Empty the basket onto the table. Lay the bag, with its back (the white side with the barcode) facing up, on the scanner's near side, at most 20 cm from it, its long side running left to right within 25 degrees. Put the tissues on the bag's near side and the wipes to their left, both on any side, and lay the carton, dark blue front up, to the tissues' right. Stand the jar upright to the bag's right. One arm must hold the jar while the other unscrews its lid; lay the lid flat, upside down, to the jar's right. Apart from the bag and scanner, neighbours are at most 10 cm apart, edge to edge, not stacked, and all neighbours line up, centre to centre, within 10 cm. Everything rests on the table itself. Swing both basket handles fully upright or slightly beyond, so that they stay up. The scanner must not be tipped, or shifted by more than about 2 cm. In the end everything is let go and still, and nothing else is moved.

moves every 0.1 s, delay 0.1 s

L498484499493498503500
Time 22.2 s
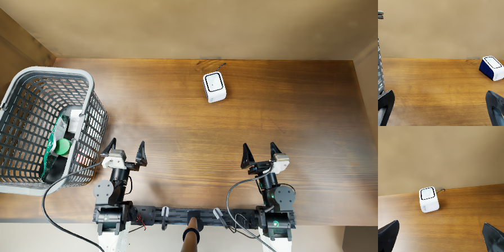C570 R557678299490504599598520509102 L440676302512503599599496488102

L496468499486497505500
L491445499485495508492
L486434500488494510492
L480438501488494511491
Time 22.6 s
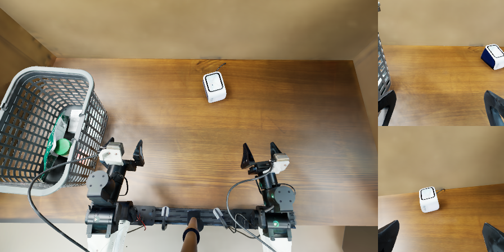C570 R557678299490504599598520509102 L439670301510525596599498490097

L475442501487494512495
L469446501486494512493
L466448502486495512495
L464455503488497511494
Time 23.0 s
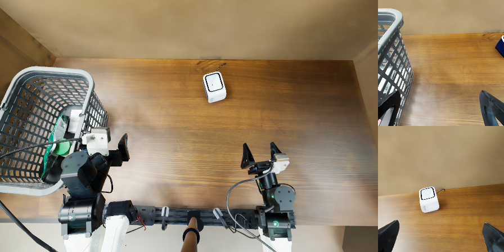C570 R557678299490504599598520509102 L430655300498547588600507498087

L465461504489499510500
L473470503492501508500
L472473503493502508495
L467477501491502508495
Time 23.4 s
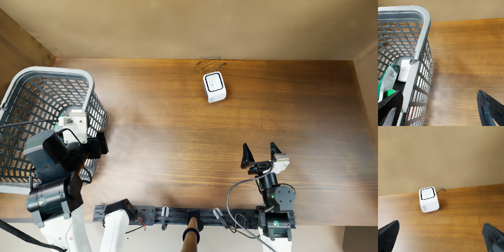C570 R557678299490504599598520509102 L418646301488562578599515503082

L466477502491502508500
L464479503492502508495
L462482502491502508495
L460483501491501508500
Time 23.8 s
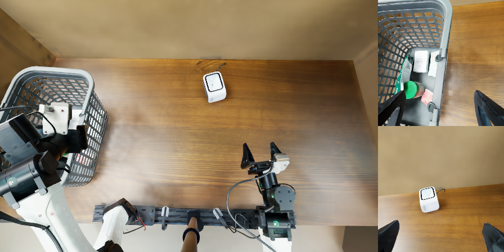C570 R557678299490504599598520509102 L405643302483573567598520503075

L459486501490501508495
L457488500490501508495
L455490499490500509500
L454492498489499509500
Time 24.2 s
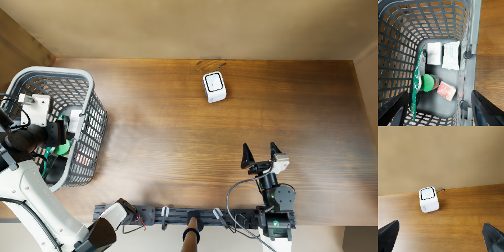C570 R557678299490504599598520509102 L392641303479580556597525501069

L453494497488499509500
L455494497489498509500
L467494497492499508500
L472494496493499507492
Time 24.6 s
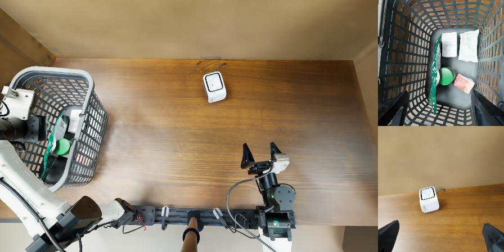C570 R557678299490504599598520509102 L378641304474585545595530498069

L475494495494498506492
L474495495495498506500
L477497496495498505500
L481496496496499504500
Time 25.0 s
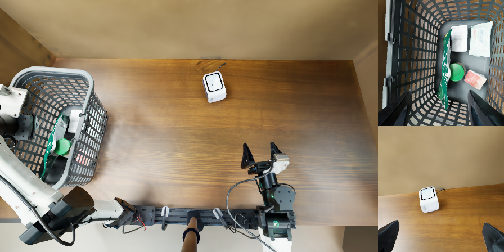C570 R557678299490504599598520509102 L371641304470587539594534497062

L484496496497499504500
L485496496497499503500
L486496497497498503500
L486496497498498503500
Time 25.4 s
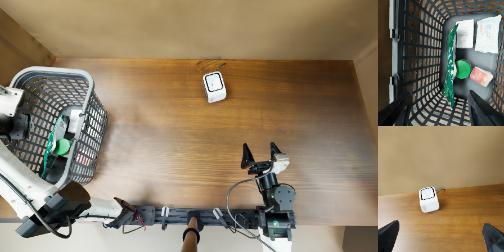C570 R557678299490504599598520509102 L367641303468588536593536496062

L487496497498498503500
L490495496499499503500
L492495497
L494496497
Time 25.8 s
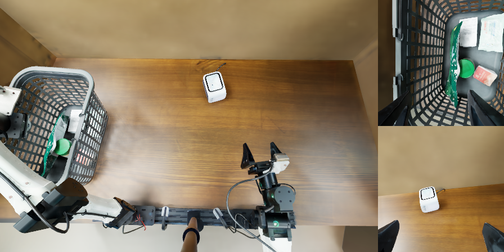C570 R557678299490504599598520509102 L365641304467588534593536496062

L495495498
L495496498
L495496498
L496496498
L497497499
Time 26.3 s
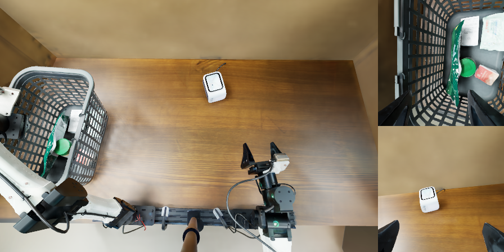C570 R557678299490504599598520509102 L364641303466588534593537496062

L498498500
hold
hold
hold
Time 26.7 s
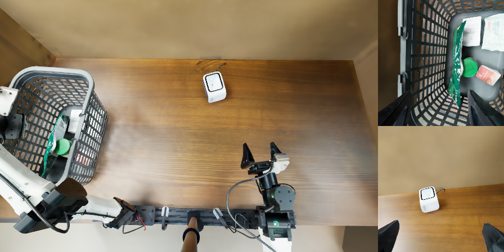C570 R557678299490504599598520509102 L364640303465587534592538496062

hold
L498515504498499498500
L496529508496498496500
L497542509494498493500
L499547510494498492494
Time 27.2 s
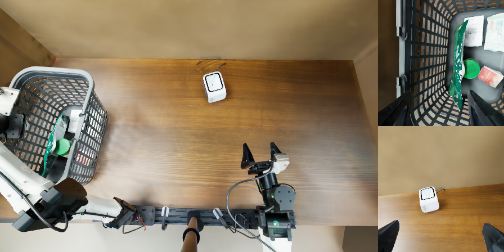C570 R557678299490504599598520509102 L362644304465588532593538496062

L499549510494497492494
L500548511494497492500
L501549511494497492500
L502548511494497492500
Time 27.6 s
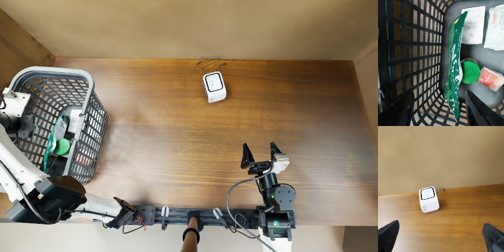C570 R557678299490504599598520509102 L359658307470592526595532496057

L503546509494497492500
L504534507496497494500
L504529506496497495495
L504526506497498495495
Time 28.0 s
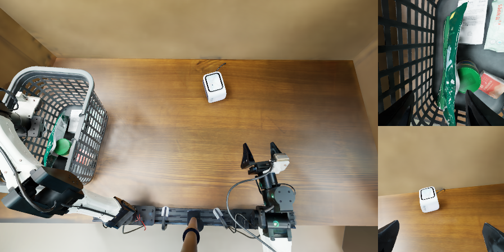C570 R557678299490504599598520509102 L358670309475595520596526496055

L504526506497498495500
L505526504496498495500
L506522504497498496500
L506519504497498496500
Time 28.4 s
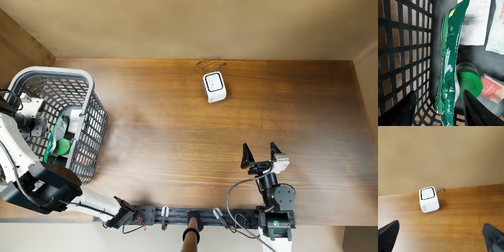C570 R557678299490504599598520509102 L357675311477596518597524497052

L506518504498498497500
L506518503498499497500
L507517503498499497500
L507517503497499496500
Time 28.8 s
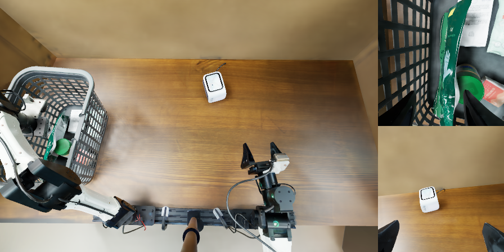C570 R557678299490504599598520509102 L357678311478596517597523497052

L507515503498499496500
L507512502498499497500
L507508502
L507507502
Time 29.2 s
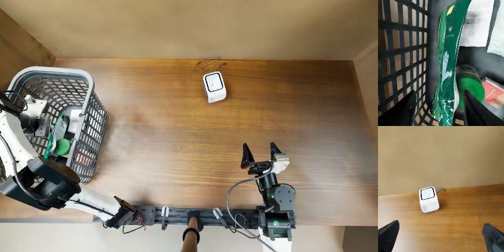C570 R557678299490504599598520509102 L357681311479597515598521497052

L507507502
L507507502
L506507501
L503505500
L502503500
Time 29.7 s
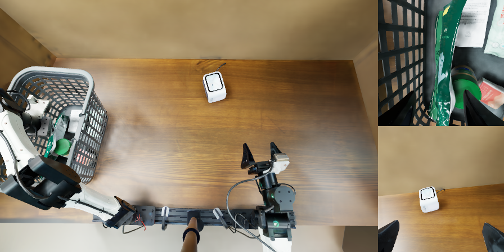C570 R557678299490504599598520509102 L358682312480597514598520497052

hold
hold
hold
hold
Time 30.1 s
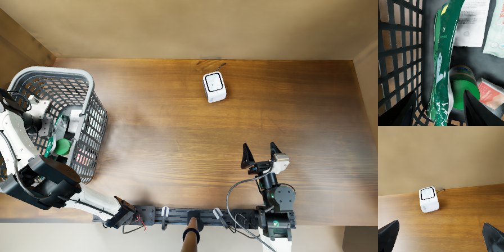C570 R557678299490504599598520509102 L359682312481597514598520498052

L500508500
L502517499
L501521499
L500518500
L497514502
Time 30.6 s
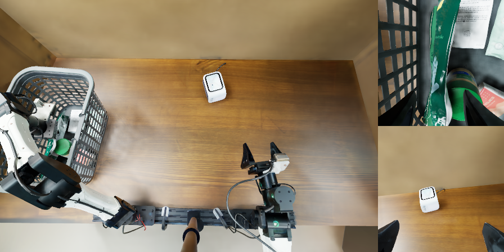C570 R557678299490504599598520509102 L359689312481597514598519497052

L497515501
L498512500
L498512500
L497510500
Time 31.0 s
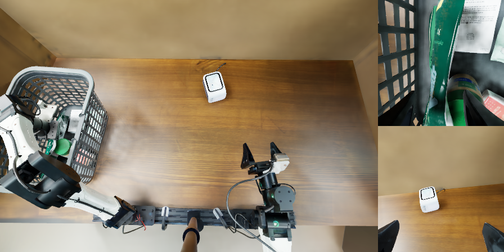C570 R557678299490504599598520509102 L358694313481597514598520498052

L497510500
L497509500
L496508501
L495507501
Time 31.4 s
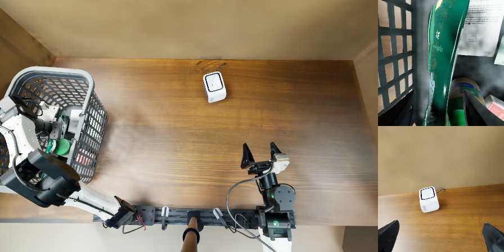C570 R557678299490504599598520509102 L357697314481597514598520498052

L495507502
L496505502
L496502501
L497499501
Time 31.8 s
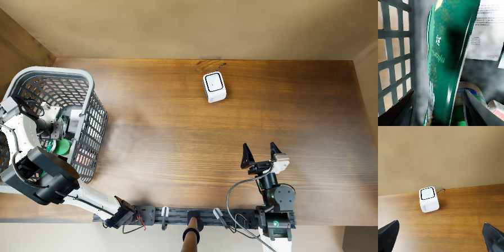C570 R557678299490504599598520509102 L357700314481597513598519497052

L497497501
L497497501
L497497500
L497497501
L498497501
L498497502
L498497501
L498497501
L498497501
L498497501
L498498501
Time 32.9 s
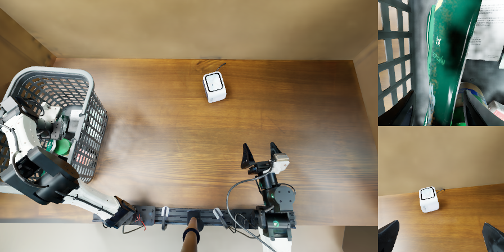C570 R557678299490504599598520509102 L356700315481597514598519497052

hold
hold
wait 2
L500500500500500500493
L500500499500500500493
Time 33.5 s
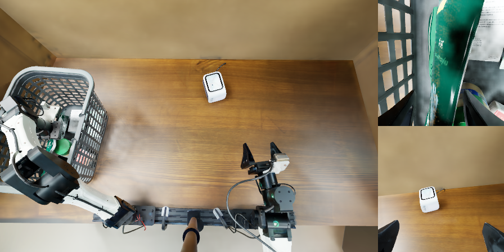C570 R557678299490504599598520509102 L356699315481597514598520497050

L500500499500500500486
L500500499500500500486
L500501499500500500486
L500501499500500500486
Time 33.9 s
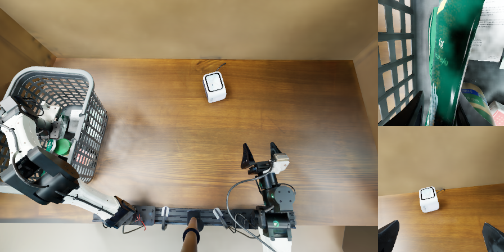C570 R557678299490504599598520509102 L356699315481597514598520497032

L500501499500500500486
L501501499500500500486
L501501499500499500488
L501501498499499499489
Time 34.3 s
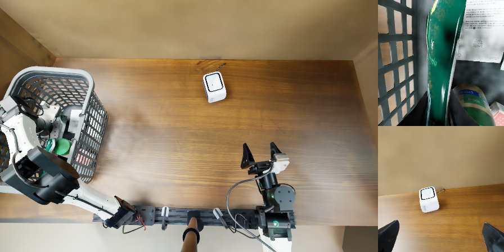C570 R557678299490504599598520509102 L356699315480597515598520497018

L502501498499499499490
L501501498500500499493
L501501499500500499494
L502501499
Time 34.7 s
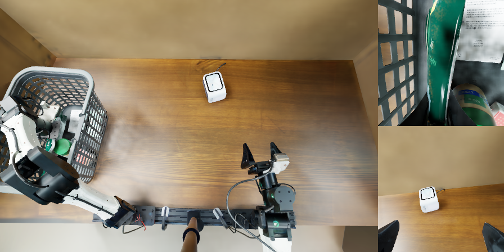C570 R557678299490504599598520509102 L355699315480597515598520497017

L502501499
L502501499
L502501499
L502501499
hold
L502487501
L502473502
L499454506502500502490
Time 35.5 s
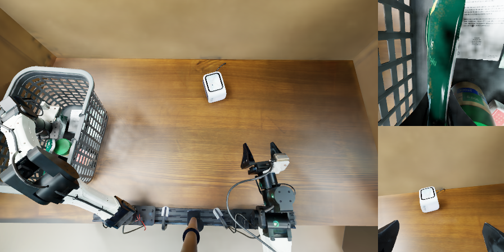C570 R557678299490504599598520509102 L357698314483598514598518496017

L495443509504499505490
L496433511509499508490
L498426512513499509490
L504418511517498509490
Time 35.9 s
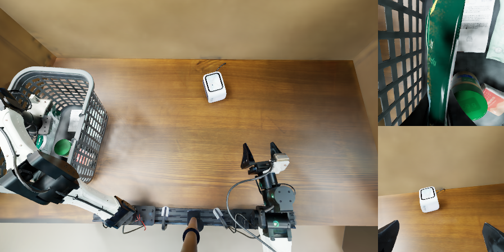C570 R557678299490504599598520509102 L357684314482597514598518497016

L509409511521498510490
L509429511518498508490
L515431511519498506490
L520431511520498503490
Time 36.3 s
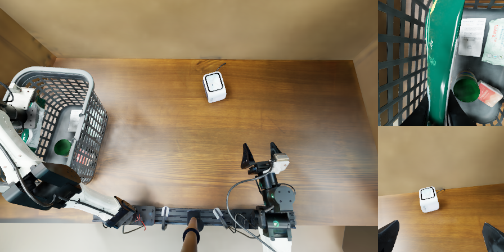C570 R557678299490504599598520509102 L358663315475593526597525502016

L526420511524497504490
L530411510528497505490
L525432507522498504490
L528434506523498502490
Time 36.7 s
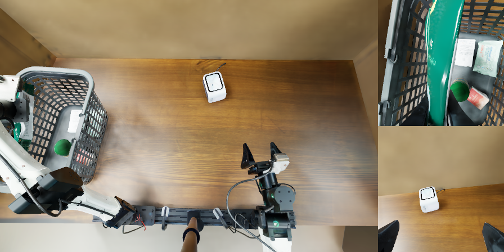C570 R557678299490504599598520509102 L363644317472586542596527509016

L532434505523497500490
L539425505527496500490
L543419503530496501490
L548421500531496499490
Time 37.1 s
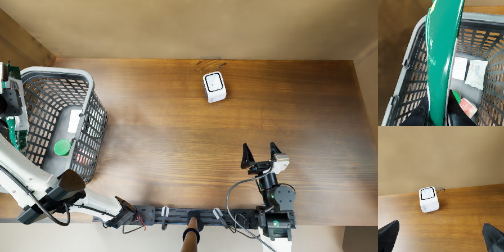C570 R557678299490504599598520509102 L370626317469576557595525518016

L552423498531495498490
L558429497530494494490
L562435497529493491490
L557453496525492489490
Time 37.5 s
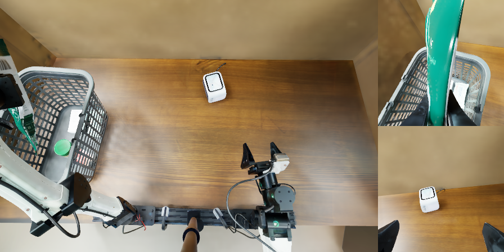C570 R557678299490504599598520509102 L386606318468558575595517527016

L550469495520490487490
L545480493516489486490
L528486494512490489490
L522497497510490488490
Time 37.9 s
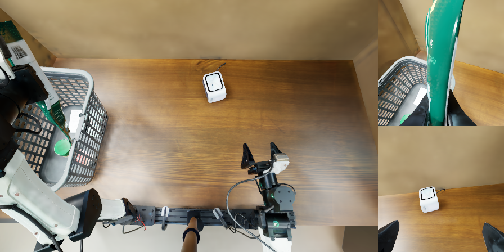C570 R557678299490504599598520509102 L405597318472548583595501531016

L526505499509491487490
L535509499509492485490
L525502495509492488490
L521505495509491488490
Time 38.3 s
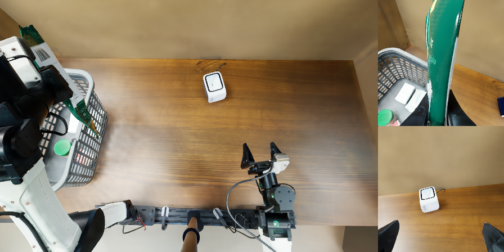C570 R557678299490504599598520509102 L416602320475548584593488534016

L522510498509491488490
L528516499509492487490
L519510497508492489490
L517511497508492488490
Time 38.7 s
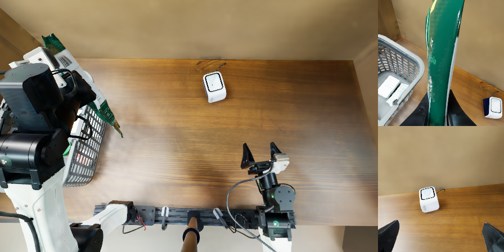C570 R557678299490504599598520509102 L426609321477547585590477537016

L519513498508492488490
L525519499508493487490
L518513499507493489490
L516513498507492488490
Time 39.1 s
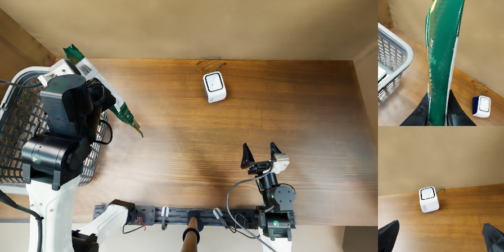C570 R557678299490504599598520509102 L435617322480547586586466539016

L518514499508492487490
L523519500509493486490
L516513499508494489490
L516514499507494489490
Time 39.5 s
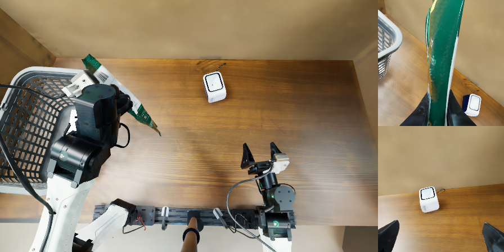C570 R557678299490504599598520509102 L443626323482547586580456541016

L518515499508494488490
L523520500507494487490
L516515499506494489490
L516515500507494488490
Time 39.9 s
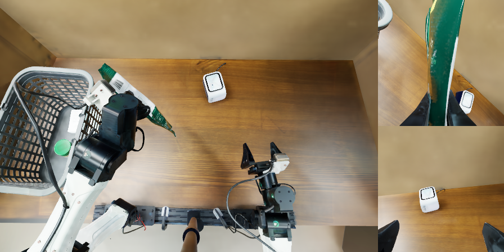C570 R557678299490504599598520509102 L451635323485546587575448541016

L518517501508494487490
L522522501507494487490
L516515500506494489490
L516516501506494488490
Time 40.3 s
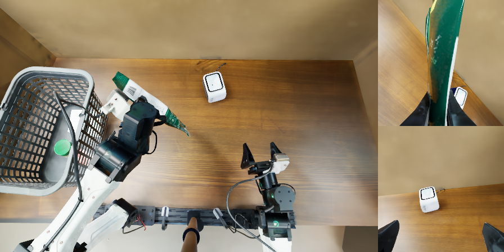C570 R557678299490504599598520509102 L459644324487545588568439541016

L519520503506494488490
L524528503505495487490
L518522503504495490490
L517522502504495490490
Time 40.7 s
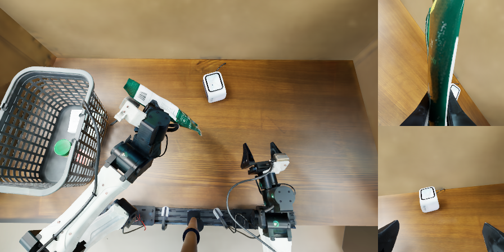C570 R557678299490504599598520509102 L466653325490543590560430540016

L520522503505495488490
L524529503505495487490
L518523502503495490490
L517523502503495490490
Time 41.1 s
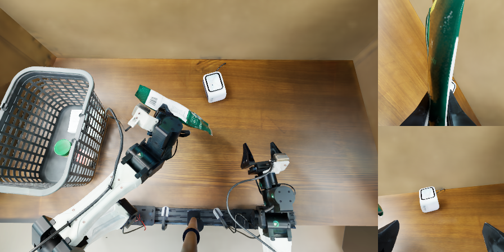C570 R557678299490504599598520509102 L474662325492542591551424539016

L519522503505495488490
L523530503505495487490
L517525501503496490490
L517525501503496490490
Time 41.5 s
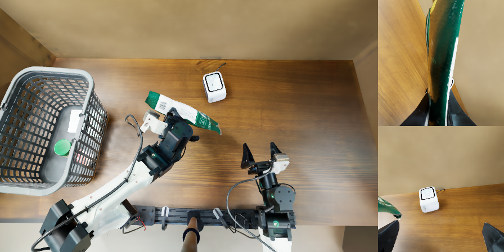C570 R557678299490504599598520509102 L481672327495540591542418538016

L519524502505495488490
L523531502505496487490
L516526500503496491490
L515526500503496490490
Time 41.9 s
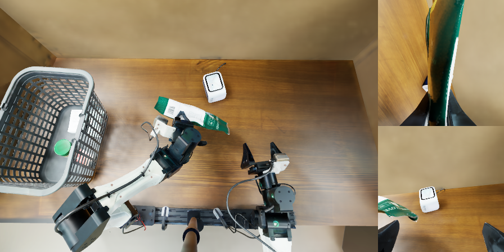C570 R557678299490504599598520509102 L488681327498538593531412536016

L518526501505495487490
L521534501504495486490
L514529499502496490490
L512528499503496490490
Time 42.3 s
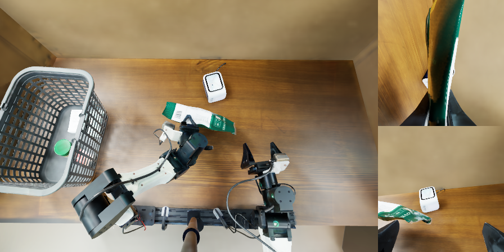C570 R557678299490504599598520509102 L495692328500535594520408535016

L512526500504496488490
L512531499503496489490
L508527498502497491490
L504520498502497494490
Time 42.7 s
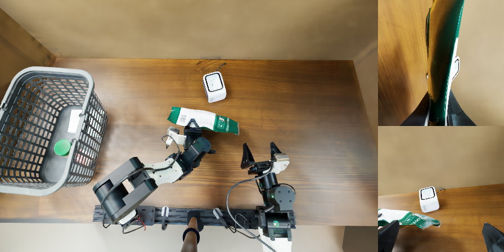C570 R557678299490504599598520509102 L499701329501533594509406533016

L502516498502498496490
L501514498501498498490
L501511497
L501508498
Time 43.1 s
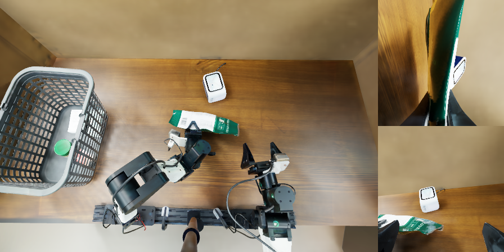C570 R557678299490504599598520509102 L500708329501533594506406533016

L502506498502498498490
L501508498
L501508497
L501508497
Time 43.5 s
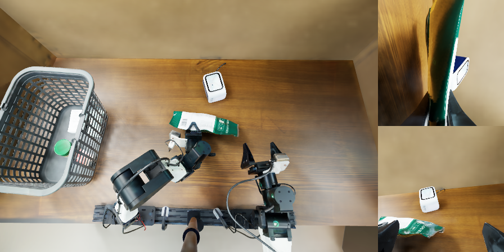C570 R557678299490504599598520509102 L500710329501532595506406532016

L501505498
L501503498
L501500498
L501499498
